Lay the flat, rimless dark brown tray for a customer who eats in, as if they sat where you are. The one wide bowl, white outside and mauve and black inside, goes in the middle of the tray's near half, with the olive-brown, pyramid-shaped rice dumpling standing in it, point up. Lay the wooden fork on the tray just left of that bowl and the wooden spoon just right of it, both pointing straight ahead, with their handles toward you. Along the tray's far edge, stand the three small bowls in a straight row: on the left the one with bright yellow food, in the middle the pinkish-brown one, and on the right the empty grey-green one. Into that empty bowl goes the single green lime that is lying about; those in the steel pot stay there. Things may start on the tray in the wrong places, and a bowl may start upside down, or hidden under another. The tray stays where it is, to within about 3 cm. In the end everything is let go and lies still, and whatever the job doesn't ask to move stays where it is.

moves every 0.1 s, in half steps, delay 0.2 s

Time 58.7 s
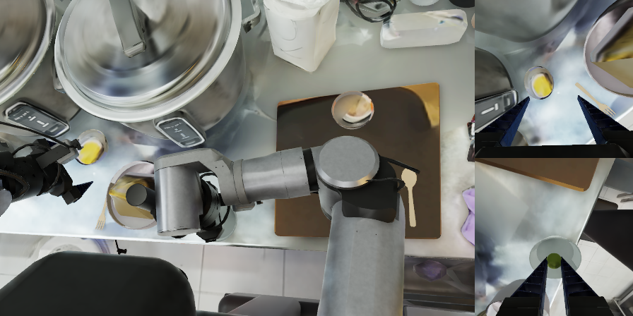C569 R443704275501600502520501402026e512628277 L355692311511591540550530419102e328616221

hold
hold
hold
R500500500500500500517
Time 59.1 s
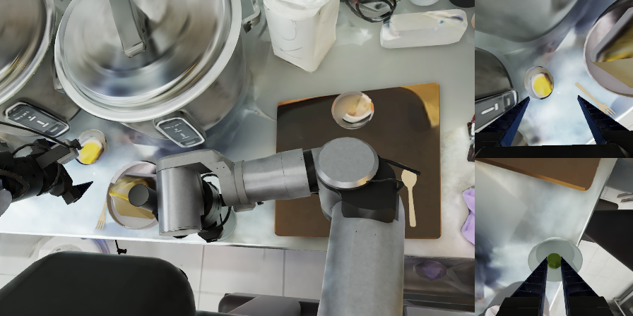C569 R443704275501600502520501402027e512628277 L355692311511591540550530419102e328616221

R500500500500500500517
R500500500500500500514
hold
hold
hold
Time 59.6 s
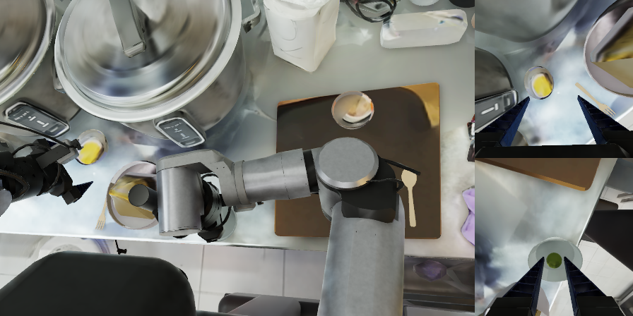C569 R443704275501600501520501402041e512628277 L355692311511591540550530419102e328616221

hold
R500480500
R500458500
R498434504499500506540
R498424504500500510540
R514448507500500517540
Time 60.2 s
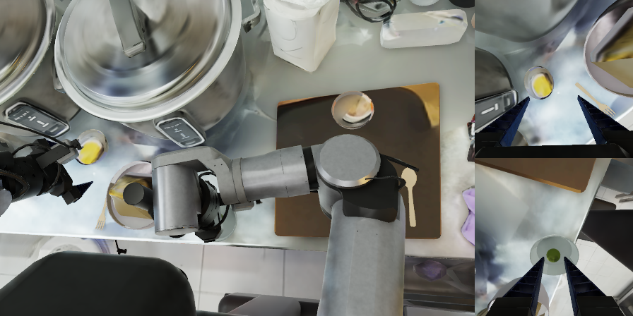C569 R443697274500600500520500402055e515626278 L355692311511591540550530419102e328616221

R528478505497500521529
R532494505495502518516
R520496501497500514506
R510504500498500511500
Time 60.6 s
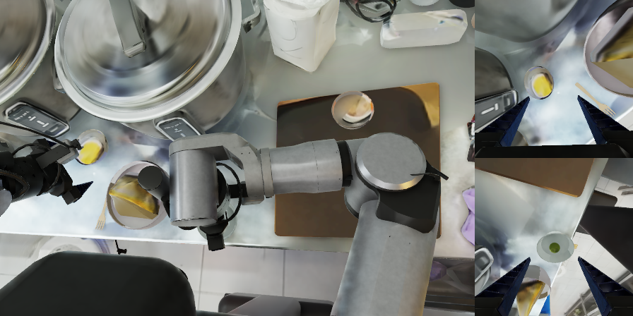C569 R448690276486599499519501402102e526624276 L355692311511591540550530419102e328616221

R504512499497500509500
R503514501498500508500
R503512501500500507500
R502510499499500506500
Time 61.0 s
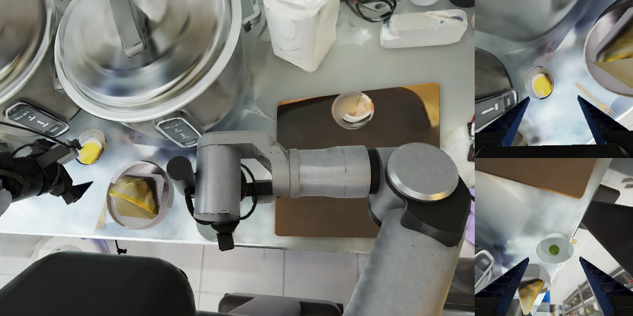C569 R449692276480598497520501402102e532627273 L355692311511591540550530419102e328616221

R503512501497500507500
R503510501497500507500
R504504502
hold
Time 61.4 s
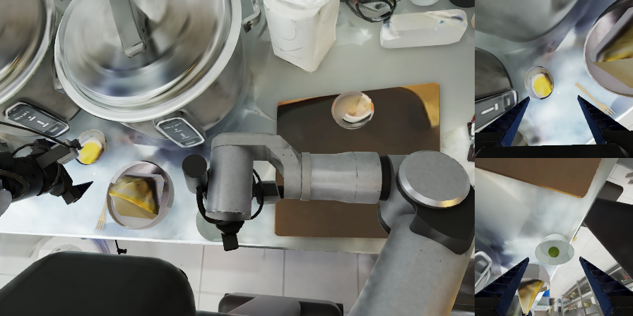C569 R449694276476597496520501402102e535628271 L355692311511591540550530419102e328616221

hold
hold
R496520498
R492540496
R486542490
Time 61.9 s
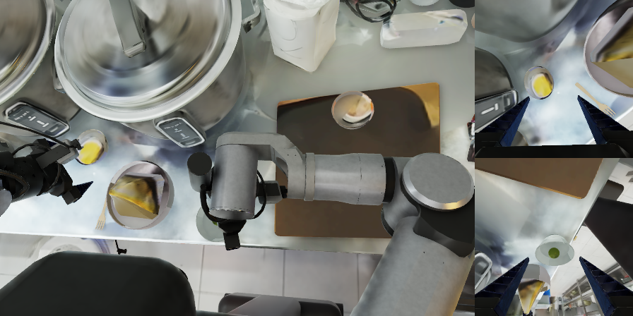C569 R449697276475597496520501402102e535630270 L355692311511591540550530419102e328616221

R483532492
R478522493
R478518493
R476516492
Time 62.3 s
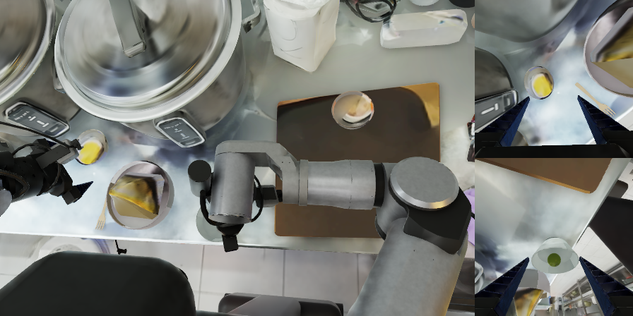C569 R445702275475597496520501402102e532634270 L355692311511591540550530419102e328616221

R477514494
R485508496
R494504499502502499460
R500502500502502499460
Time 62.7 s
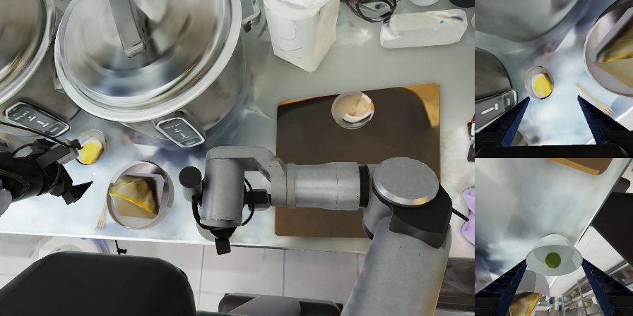C569 R441705274475597496519501402102e529636271 L355692311511591540550530419102e328616221

R501502497500498500460
R501502497500498500460
R502502499500500500460
R502492499
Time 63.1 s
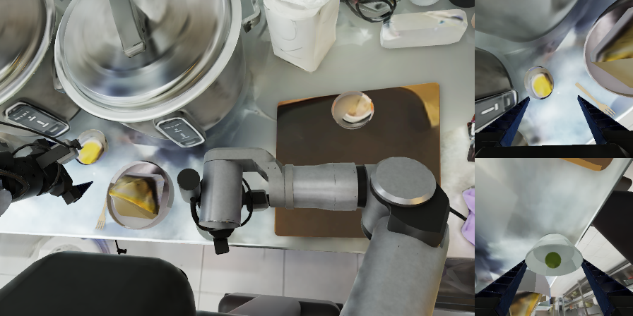C569 R441705274475597496519501402101e528635271 L355692311511591540550530419102e328616221

R502484499
R500476500
R498474504
R498482504
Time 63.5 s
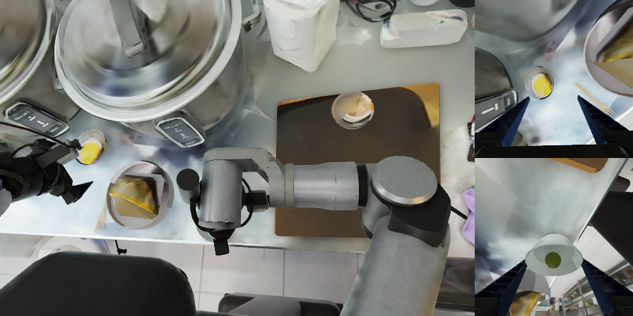C569 R441702274475597496519501402101e529635271 L355692311511591540550530419102e328616221

R499492503
Re498508497
Re498508497
R496496501
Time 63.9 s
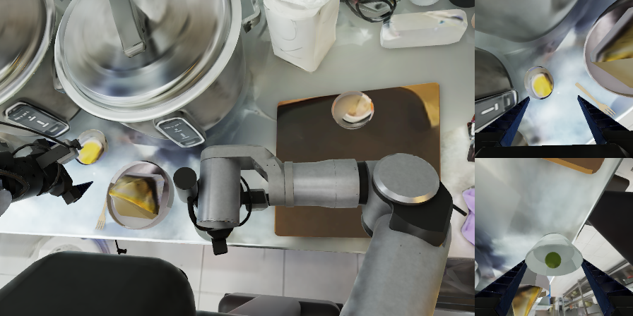C569 R442701274476597496519501402101e529634272 L355692311511591540550530419102e328616221

R496496501
hold
hold
hold
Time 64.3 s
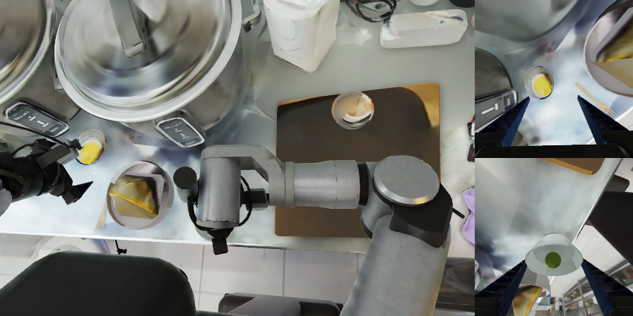C569 R441701274475597496519501402101e529634271 L355692311511591540550530419102e328616221

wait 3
R518500505499502498490
R533498509499506498490
R554496519501510497490
R564496520500512500490
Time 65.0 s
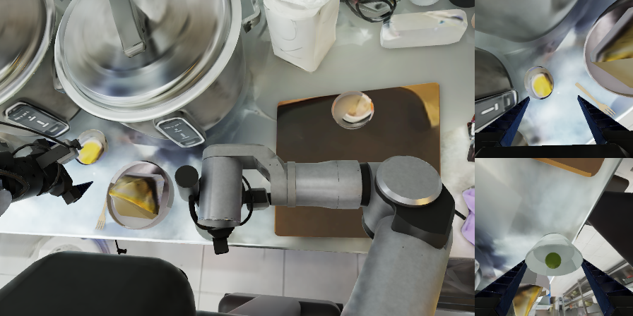C569 R444700275476597497518501402101e532634270 L355692311511591540550530419102e328616221

R561496519500510500490
R560496517500510500490
R564496520500512500490
R562498521499512498490
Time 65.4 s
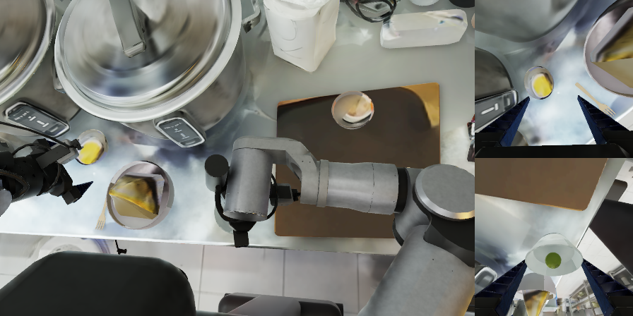C569 R457699279476597499511501401101e542631265 L355692311511591540550530419102e328616221

R561496519500510500490e542496466
R565496521500512500490e546494461
R563498518499512498490
R561498519500510500490
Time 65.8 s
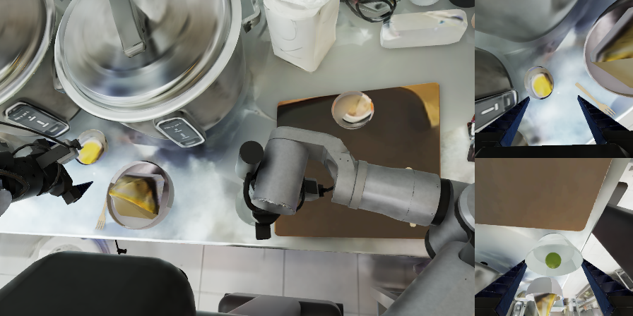C569 R470699283476597500503501400101e552629259 L355692311511591540550530419102e328616221

R567500520500512500490
R565500521500512500490
R564498520500512500490
R568498522502514499490
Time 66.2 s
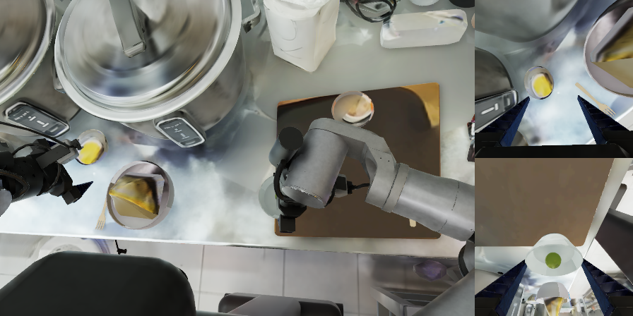C569 R483699287477597502496501400101e560625252 L355692311511591540550530419102e328616221

R564500520502512499490
R564500520500512500490
R569500521499514498490e521490467
R565500521499512498490e517492472
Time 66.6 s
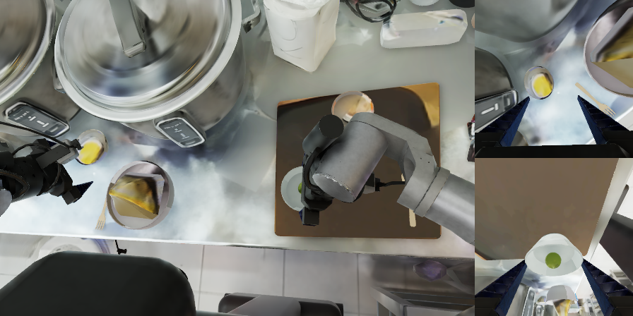C569 R496698290477597504488501401101e565621245 L355692311511591540550530419102e328616221

R564500520500512500490
R571500522500514500490
R567500520500512500490
R567498520500512500490
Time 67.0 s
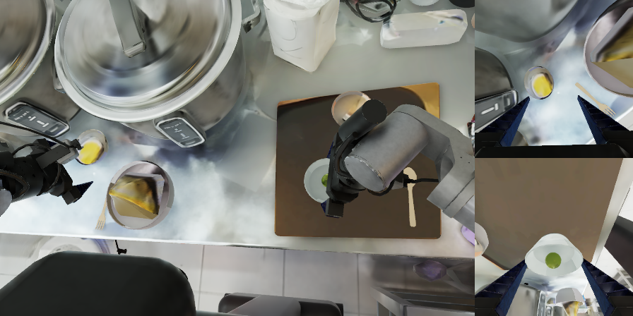C569 R510698294478597505480501402101e569618239 L355692311511591540550530419102e328616221

R569498521500514500490
R568500522502514499490
R566500526502512499490
R566498530500512500490
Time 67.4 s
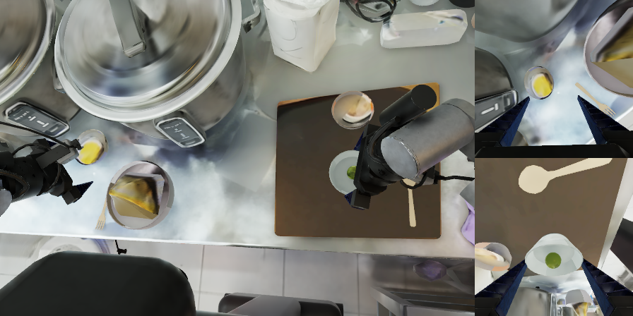C569 R523698298478597507473501404101e571615236 L355692311511591540550530419102e328616221

R563498530500514500490
R560498535500514500490
R558498543500514500490
R552498545500514500490
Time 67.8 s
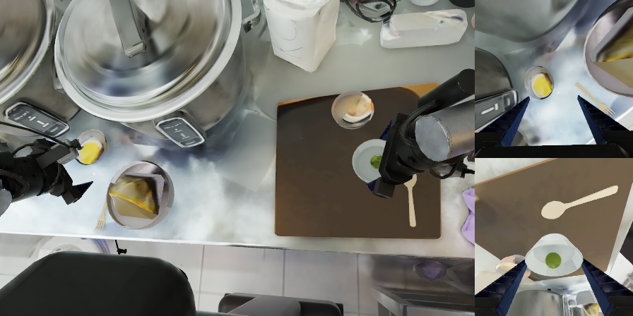C569 R535698304479597509465501406101e571615236 L355692311511591540550530419102e328616221

R546498551501514502490
R542498559501514502490
R538498556500514500490
R530498559500514500490
